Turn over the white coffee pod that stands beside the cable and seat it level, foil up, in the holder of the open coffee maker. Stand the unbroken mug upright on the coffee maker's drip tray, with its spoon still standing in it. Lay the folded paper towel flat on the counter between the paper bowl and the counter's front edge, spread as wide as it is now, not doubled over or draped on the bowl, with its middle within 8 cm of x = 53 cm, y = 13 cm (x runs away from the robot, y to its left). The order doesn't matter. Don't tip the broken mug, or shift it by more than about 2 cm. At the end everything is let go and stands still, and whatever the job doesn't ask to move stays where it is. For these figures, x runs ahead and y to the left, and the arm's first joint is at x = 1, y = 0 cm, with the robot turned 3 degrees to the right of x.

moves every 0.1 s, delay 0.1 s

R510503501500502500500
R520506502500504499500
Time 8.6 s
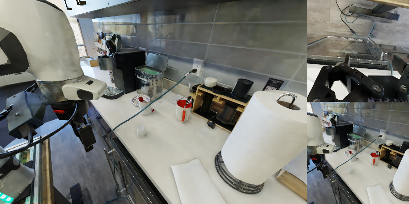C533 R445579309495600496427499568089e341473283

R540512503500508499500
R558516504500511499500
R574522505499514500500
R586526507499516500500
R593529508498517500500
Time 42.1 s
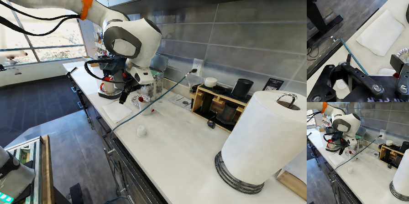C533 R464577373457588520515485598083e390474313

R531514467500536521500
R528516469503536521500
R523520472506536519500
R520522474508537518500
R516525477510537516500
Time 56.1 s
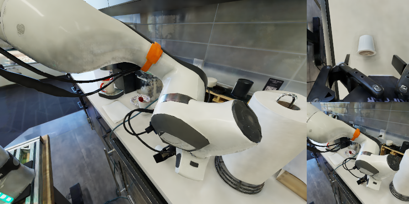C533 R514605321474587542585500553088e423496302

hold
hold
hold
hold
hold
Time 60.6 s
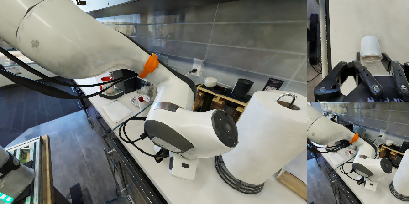C533 R510608325476588542578492561050e418493304

R462407536503477476490
R452417545502477476490
R445432551502478475490
R441442554502478475490
R440447554502479475490
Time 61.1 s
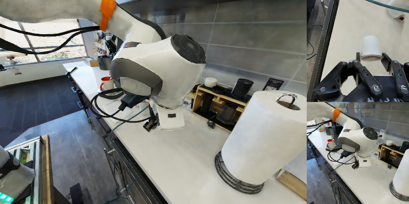C533 R497582343487590541552471580050e395477306

R441448554502480476490
R443447554503480476490
R444446554504480475490
R446446555505480475490
R446445556506481475490
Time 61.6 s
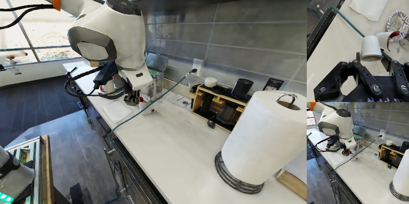C533 R476568366498592540518461590050e370469305

R447445556506481476490
R447445556506481476490
R448445557506480476490
R448445557507480476490
R449445558507480476490
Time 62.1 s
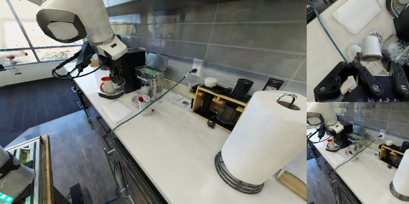C533 R456553389509589544482458589050e351469300

R450446559507480477490
R451449561507480477490
R452452564507479477490
R453456567507479477490
R454459569507479478490
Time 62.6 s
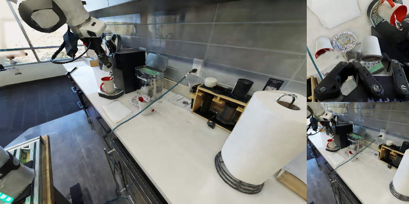C533 R436540412518583552448463577050e342471296

R457462573507479478490
R459463576507478478490
R463468582506478478490
R466473586506478479490
R468477590506477479490
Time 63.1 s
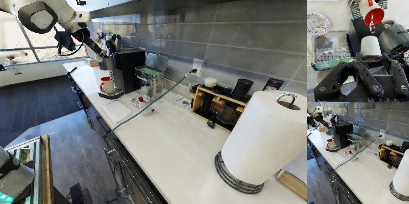C533 R419534435523576561424476560050e343471298

R468480593506477480490
R470480594506478481490
R471480594506479482490
R483481585506485488490
R494483578507490493490
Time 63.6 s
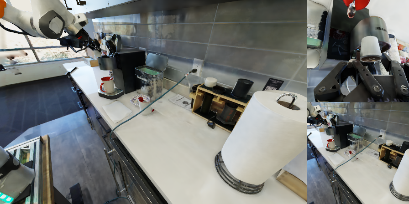C533 R403534466523569569405500532050e357470314

R504482563507495498490
R509482553507499501490
R509480538506500502490
R507479526505501502490
R504478516504501502490
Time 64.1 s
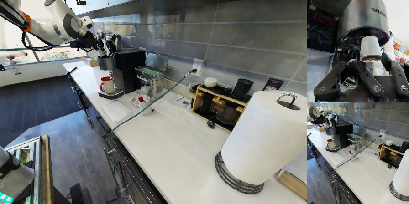C533 R404535481521567572404502527050e372472324

R501478511504502501490
R501478508503502500490
R501479506503502500490
R502482505
R502489502
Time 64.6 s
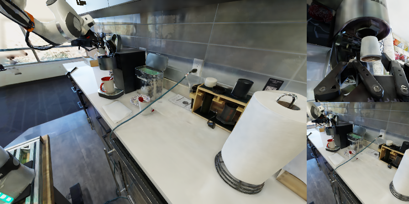C533 R404531484521564574404500527050e374473326

R502496500
hold
R500502498
R500502498
hold
